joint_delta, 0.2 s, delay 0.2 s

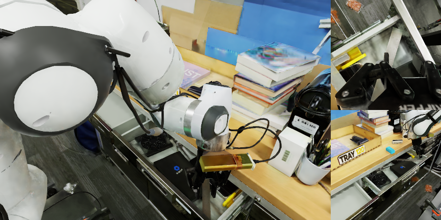R joints -32 10 26 -132 -24 126 -49, 450 -96 -62, -25 -23 -94, -85 51 11, 46. Camera 85 -325 573, 53 60 -60, 75 -66 0

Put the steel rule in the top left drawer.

R502551470510498545669499
